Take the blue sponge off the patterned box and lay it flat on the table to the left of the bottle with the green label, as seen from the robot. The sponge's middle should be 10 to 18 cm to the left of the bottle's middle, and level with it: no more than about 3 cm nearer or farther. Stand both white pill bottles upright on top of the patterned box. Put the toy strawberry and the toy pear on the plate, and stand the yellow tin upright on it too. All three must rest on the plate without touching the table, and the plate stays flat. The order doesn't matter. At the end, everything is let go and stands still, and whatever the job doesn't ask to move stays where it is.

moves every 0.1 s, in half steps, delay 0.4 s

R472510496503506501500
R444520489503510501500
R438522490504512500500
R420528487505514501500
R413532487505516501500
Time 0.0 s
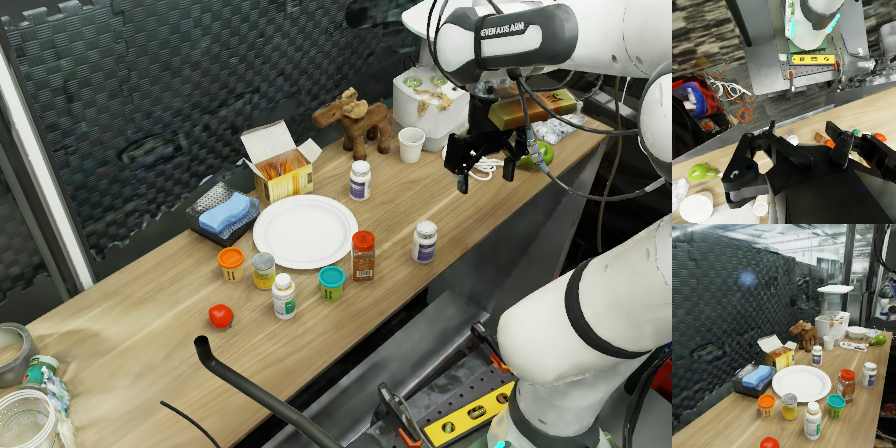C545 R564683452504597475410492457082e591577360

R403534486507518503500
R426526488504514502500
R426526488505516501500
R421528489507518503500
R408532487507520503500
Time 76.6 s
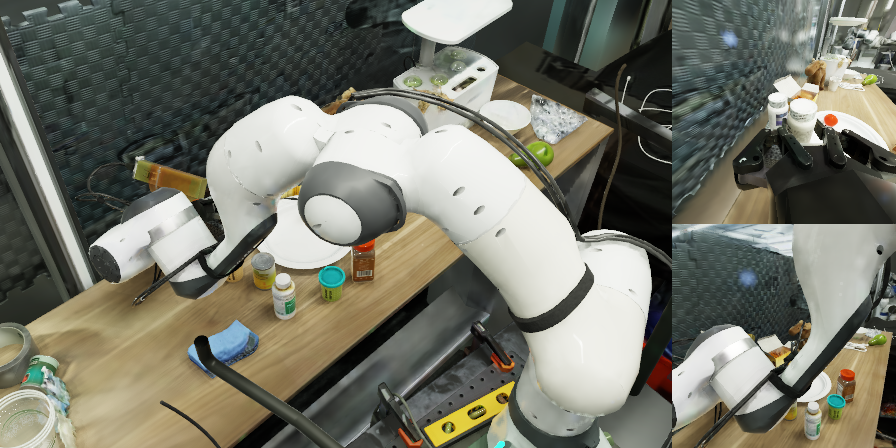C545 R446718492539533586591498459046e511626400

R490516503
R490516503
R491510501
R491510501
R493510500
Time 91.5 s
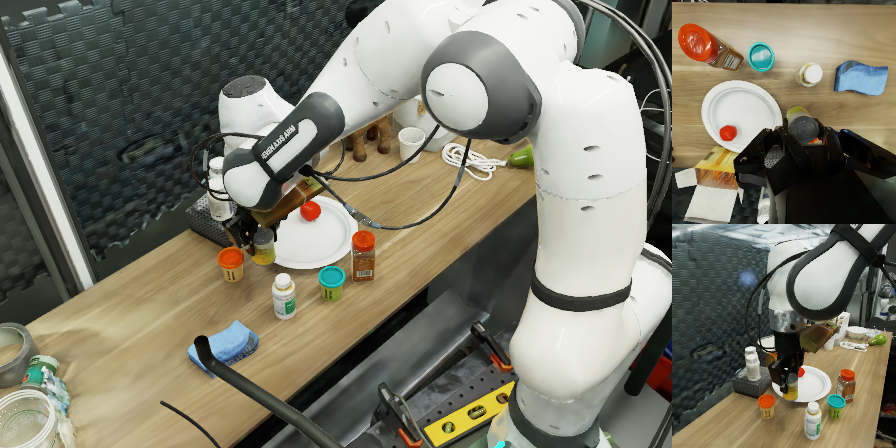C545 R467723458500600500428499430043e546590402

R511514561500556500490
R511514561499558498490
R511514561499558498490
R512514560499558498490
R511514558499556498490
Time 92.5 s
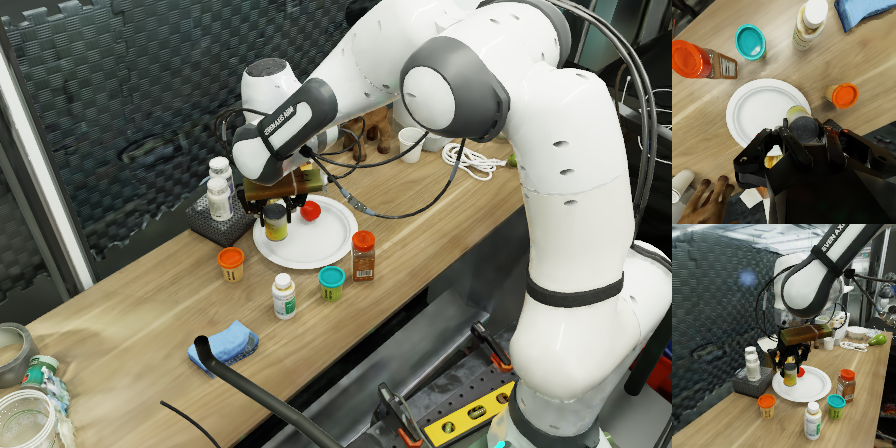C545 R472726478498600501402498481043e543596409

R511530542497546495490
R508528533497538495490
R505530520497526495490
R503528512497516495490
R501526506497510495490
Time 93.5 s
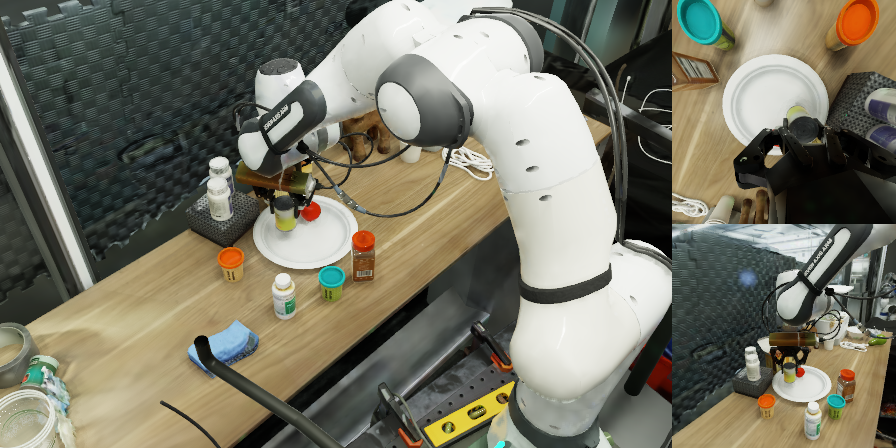C545 R475735493498600501403498524043e538605416

R502510503501506497490
R502504503501506497490
R500500504501506497490
R502500503501506497490
R501500502501506497490
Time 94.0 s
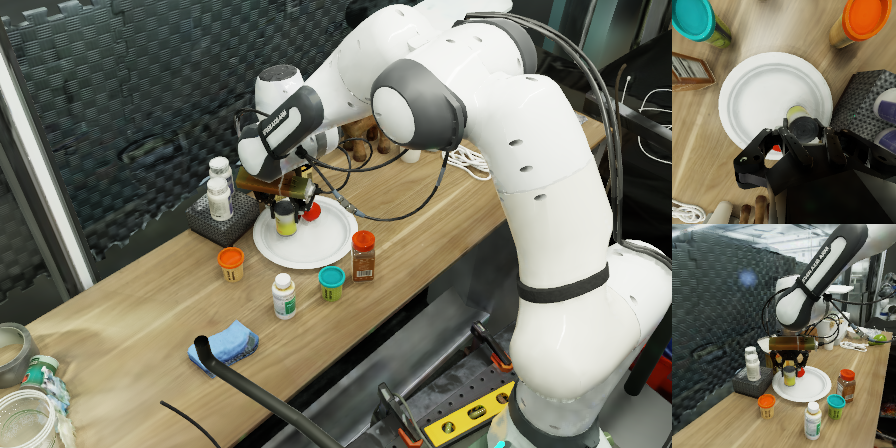C545 R475739493499600500403499524043e537607417

hold
hold
hold
hold
R504498500
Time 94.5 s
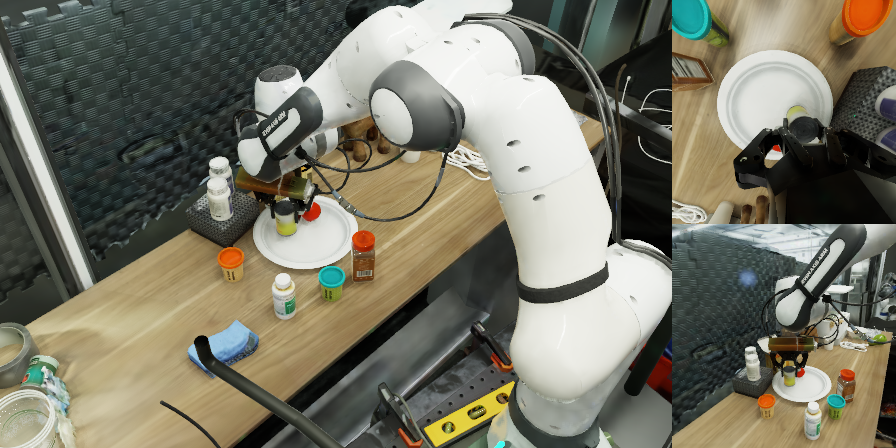C545 R475739494499600501403499526043e537608418

R504498500
R503498498
hold
hold
hold
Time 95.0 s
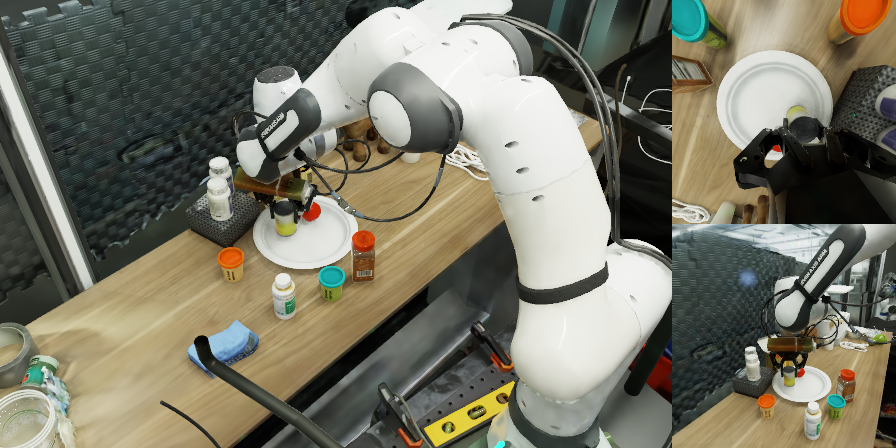C545 R475740494499600501404499527043e536608417

hold
hold
R500498500500500500521
R500498500500500500521
R500498500500500500521
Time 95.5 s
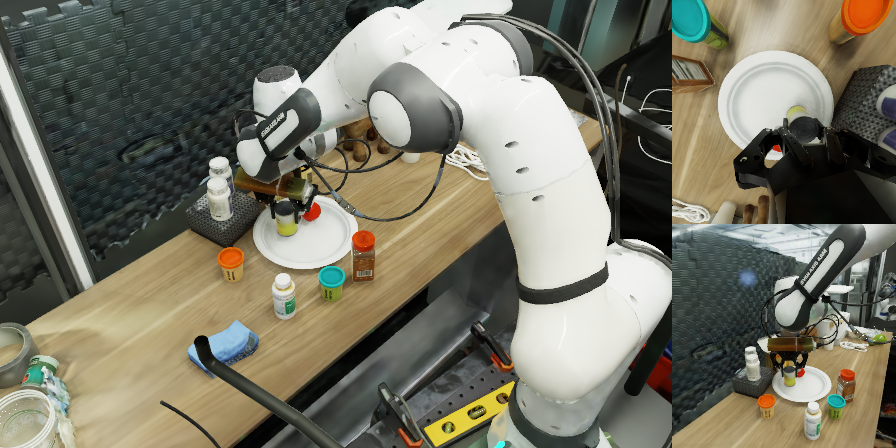C545 R475740494500600501404500527043e536608417

R500498500500500500513
R502466499
R502434499
R523400500503510501500
R544376499505522501500
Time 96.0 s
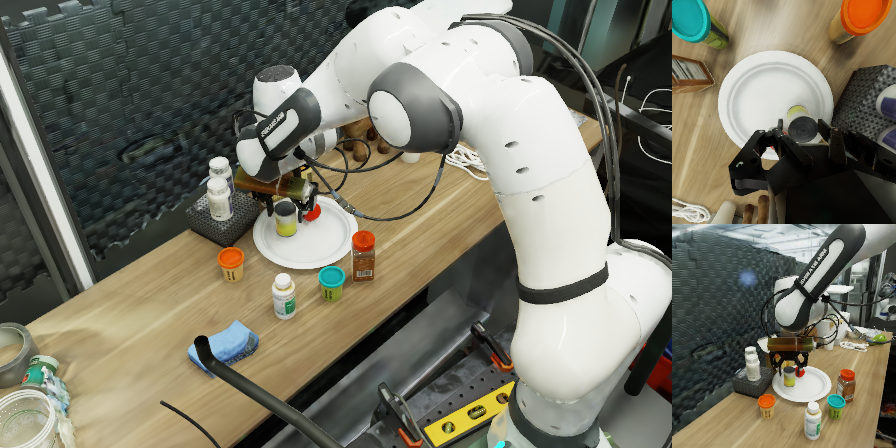C545 R475739494500600501404500527062e536607417

R574396500505532501519
R598428493507536500519
R603460485507534500515
R606484483507534500506
R604494487510536501500
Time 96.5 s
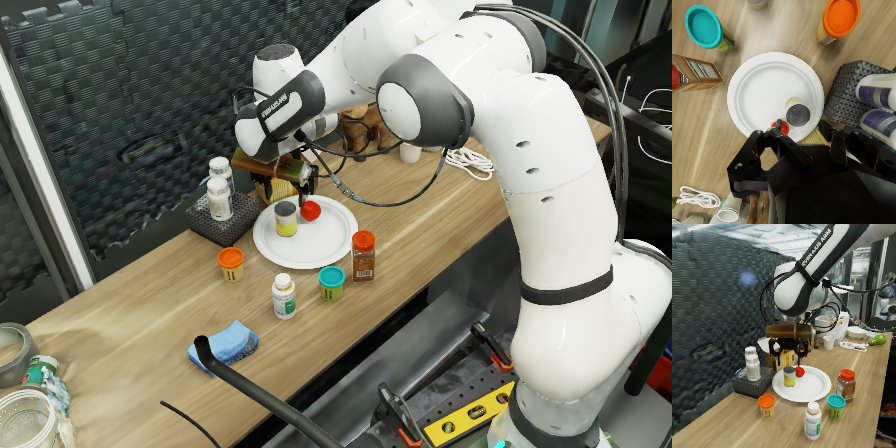C545 R476728496499600502405499532065e539603414

R598496488511534503500
R599494490513534502500
R600492492513534502500
R595490492513532502500
R597490491514532501500
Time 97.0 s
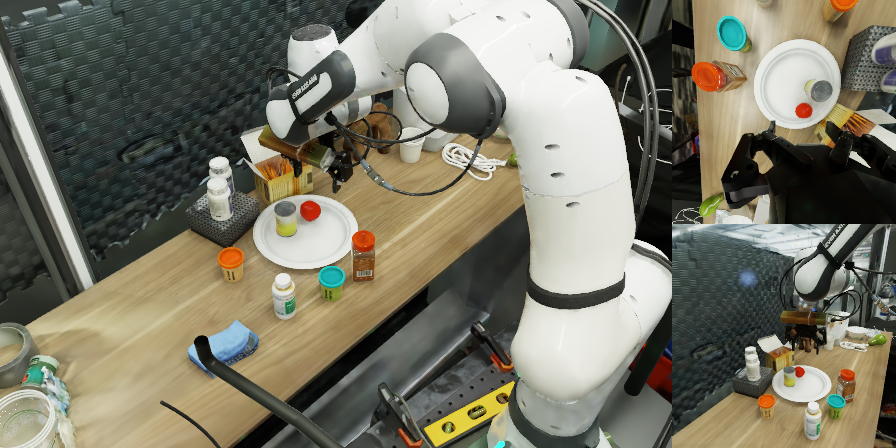C545 R493721498501600504415499552082e547594409

R598490493513534499500
R593490491513532499500
R593490491513532499500
R595492492513532499500
R590492491512532500500
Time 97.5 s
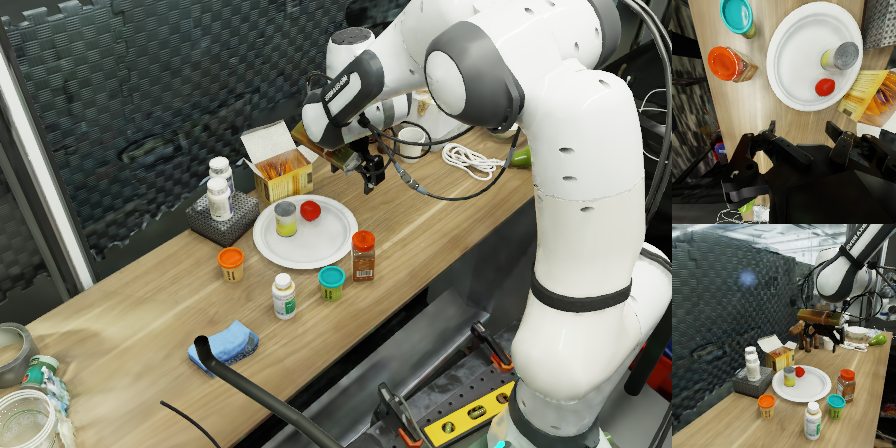C545 R511721499503600508428496570082e552590406

R591492492512532500500
R591492492512532500500
R586492493513530499500
R588492492513532499500
R584492492512530500500
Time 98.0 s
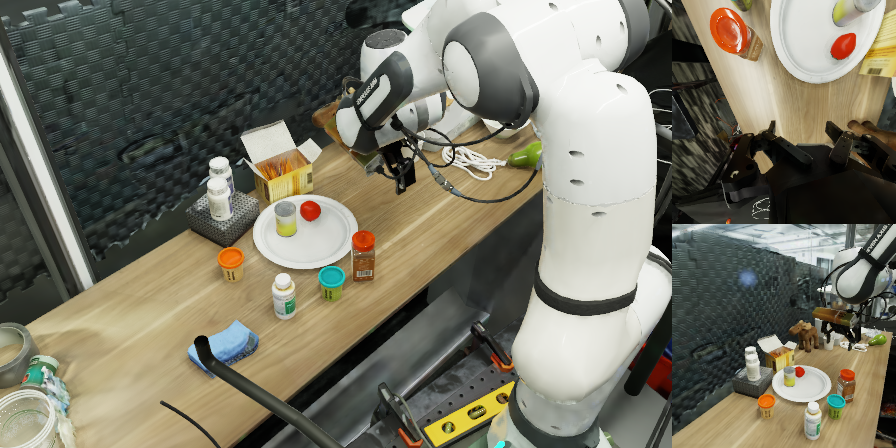C545 R528720501508599512445494583082e557587404

R575492493512528500500
R555492491510520501500
R543494491509516499500
R533494489507514500500
R530496492507512500500
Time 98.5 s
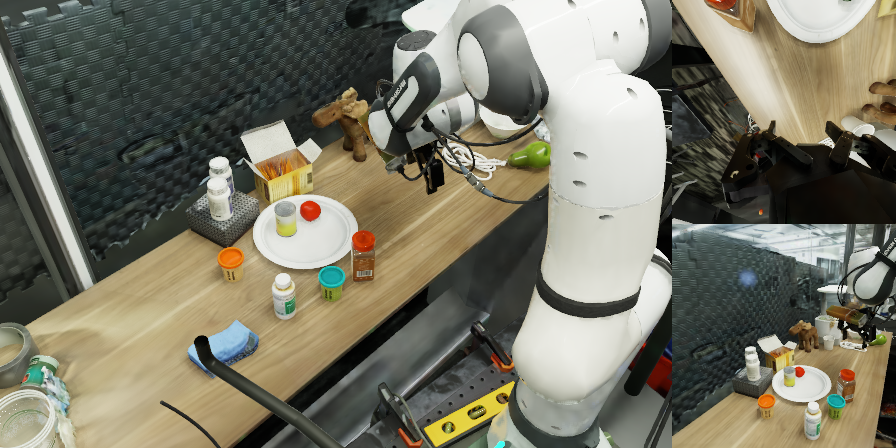C545 R546720502513598514464492593082e560586403

R527496491507510500500
R523496491507508500500
R520496490507506503500
R515496491507504503500
R515496491507504503500
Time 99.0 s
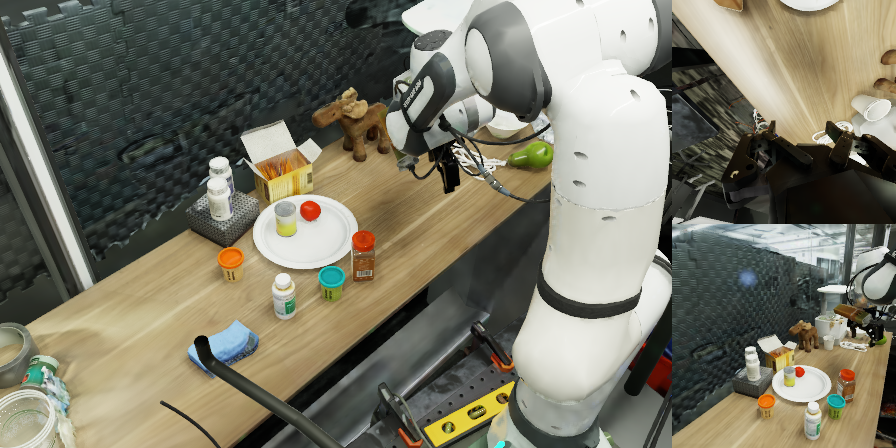C545 R555719503517598514476490596082e562585402

R515496491507504503500
R510496489507502503500
R504496491507500503500
R498496489507500503500
R497496490505498501500
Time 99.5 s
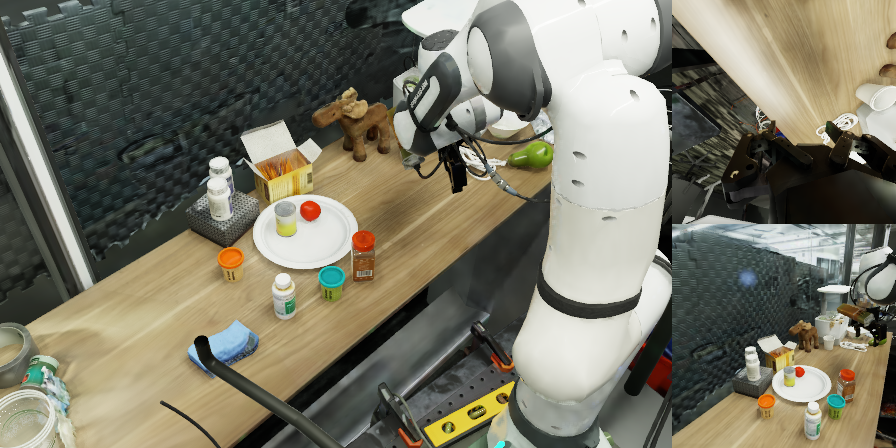C545 R559719503518597514481489598082e563585403

R497496490505498501500
R497496490505498501500
R497496490504498502500
R498496492
R499496494
